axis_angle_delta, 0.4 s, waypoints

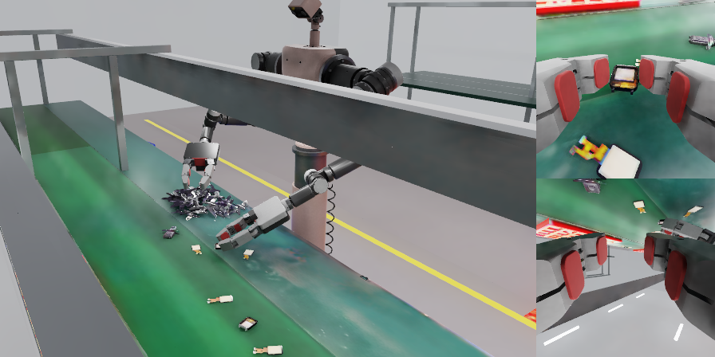R 501 -90 169, 47 80 -36, -86 51 2, 56. L 514 218 53, 86 -22 -46, -26 -97 -3, 36. Base. Camera 1063 1645 855, -43 -83 -34, -89 46 0

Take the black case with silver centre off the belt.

right position: 0.0 0.0 0.0; gripper: 5.5
left position: 0.0 0.0 0.0; gripper: 3.6
base: 0.1 -1.9 0.0
